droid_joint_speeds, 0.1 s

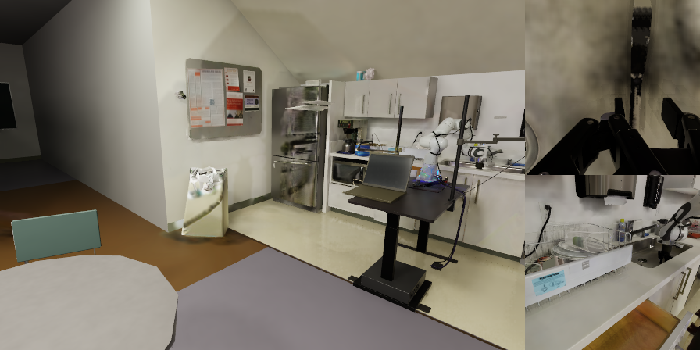R joints -22 47 -7 -100 10 146 -107, 581 -305 -112, 0 1 -100, -95 32 0, 41. Camera -3007 -694 587, 71 67 -23, 69 -73 0

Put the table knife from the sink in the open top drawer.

[0.00, 0.00, 0.00, 0.00, 0.00, 0.00, 0.00, 0.54]
